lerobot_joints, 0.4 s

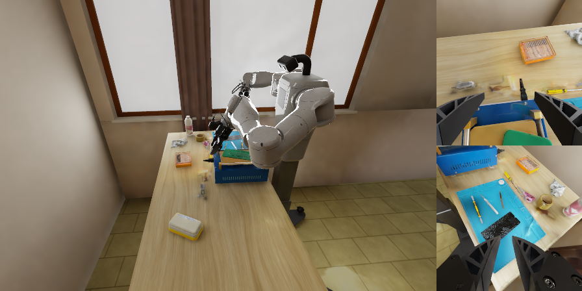R joints 0 38 -8 -105 35 -6 77, 207 -454 179, 36 52 -78, 89 -45 11, 20. L joints 18 -53 -10 -125 -137 10 89, 396 35 161, 49 -7 -87, -8 -100 3, 89. Camera 392 889 663, -3 -87 -49, -100 3 0
{"right_j1.pos": -0.3, "right_j2.pos": 38.4, "right_j3.pos": -7.6, "right_j4.pos": -105.0, "right_j5.pos": 34.9, "right_j6.pos": -5.6, "right_j7.pos": 76.5, "right_grip.pos": 22, "left_j1.pos": 18.5, "left_j2.pos": -53.1, "left_j3.pos": -9.6, "left_j4.pos": -124.5, "left_j5.pos": -137.1, "left_j6.pos": 10.4, "left_j7.pos": 89.3, "left_grip.pos": 99}

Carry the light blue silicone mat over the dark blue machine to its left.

{"right_j1.pos": -5.9, "right_j2.pos": 30.7, "right_j3.pos": -8.8, "right_j4.pos": -98.6, "right_j5.pos": 27.0, "right_j6.pos": -20.2, "right_j7.pos": 81.0, "right_grip.pos": 21, "left_j1.pos": -0.8, "left_j2.pos": -80.6, "left_j3.pos": 6.3, "left_j4.pos": -110.0, "left_j5.pos": -150.1, "left_j6.pos": -12.6, "left_j7.pos": 89.4, "left_grip.pos": 100}
